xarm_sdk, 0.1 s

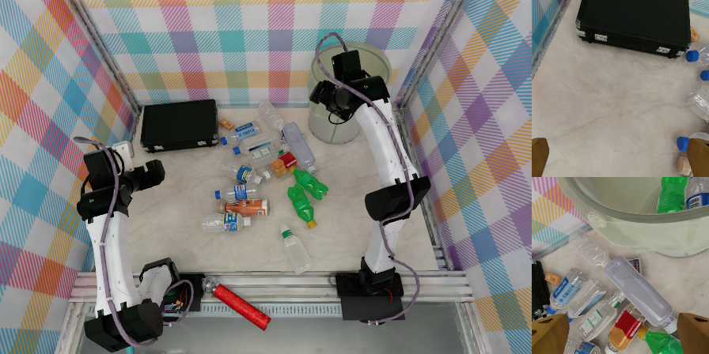R 472 -178 313, 62 13 -77, -30 -88 -38, 68. L 265 362 264, 72 6 -69, 23 -96 15, 87. Camera -159 -1 970, 50 1 -87, 0 -100 -2
right.set_servo_cartesian([472.1, -178.3, 313.2, -153.8, -30.4, -32.7])
right.set_gripper_position(623)
left.set_servo_cartesian([264.6, 362.0, 263.8, 167.6, -45.1, 22.0])
left.set_gripper_position(792)

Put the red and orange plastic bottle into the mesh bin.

right.set_servo_cartesian([439.0, -153.7, 288.3, -155.5, -20.7, -39.4])
right.set_gripper_position(589)
left.set_servo_cartesian([259.7, 371.8, 261.8, 169.9, -45.2, 22.5])
left.set_gripper_position(801)
